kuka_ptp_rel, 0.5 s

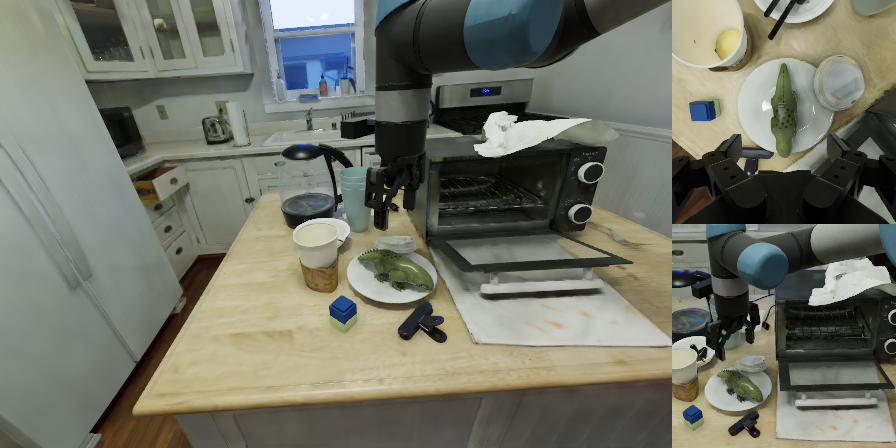R joints -185 -66 91 -115 -90 -14, 639 83 147, 1 0 -100, 16 -99 0, 85. Camera 377 410 350, 71 -53 -46, -63 -78 -7

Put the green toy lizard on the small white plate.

END
